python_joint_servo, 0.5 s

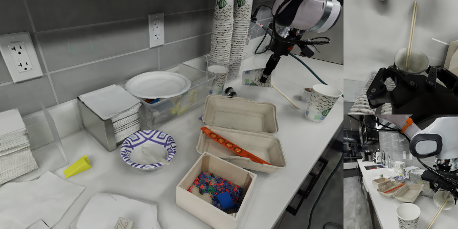R joints -19 21 -20 -116 26 143 -60, 516 -374 88, 23 3 -97, -4 100 2, 81. Camera 398 502 439, 45 -70 -55, -84 -54 1
arm.servo_j([-0.326, 0.359, -0.350, -2.025, 0.455, 2.494, -1.045])
arm.gripper.move(0.081)

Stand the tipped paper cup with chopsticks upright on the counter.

arm.servo_j([-0.234, 0.457, -0.404, -1.635, 0.083, 1.995, -0.924])
arm.gripper.move(0.082)
